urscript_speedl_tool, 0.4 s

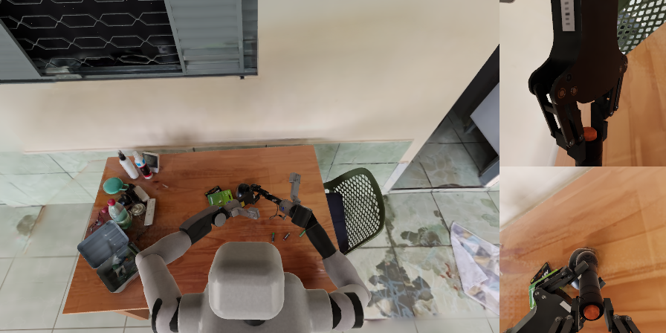R 59 1116 619, -48 58 66, 77 64 0, 25. L 24 1156 664, 72 24 65, 22 81 -54, 27. Camera 1250, -2 82 57, 100 2 0

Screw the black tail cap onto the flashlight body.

speedl(in_tool([0.002, 0.001, -0.002, -0.02, 0.00, 1.87]), a=5) # right
rq_move(255) # right
speedl(in_tool([0.000, -0.001, 0.000, 0.00, 0.00, 0.00]), a=5) # left
rq_move(255) # left
